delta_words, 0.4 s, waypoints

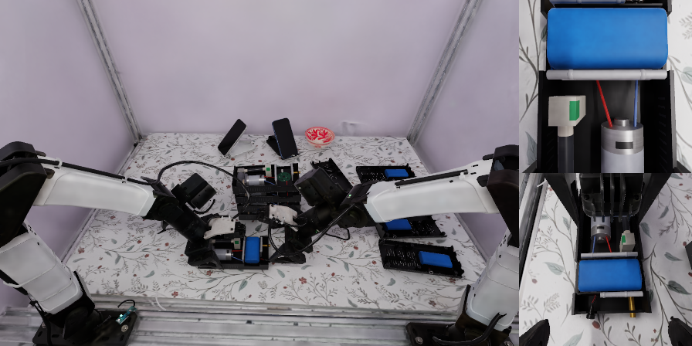R 30 567 374, -71 70 3, 4 0 100, 93. L -115 618 382, 47 88 -1, -3 1 -100, 84. Camera 643, -1 67 74, 100 1 0

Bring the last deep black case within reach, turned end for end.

R right 0 open 1 L left 2 down 2 near 2 tipnear 1 open 10
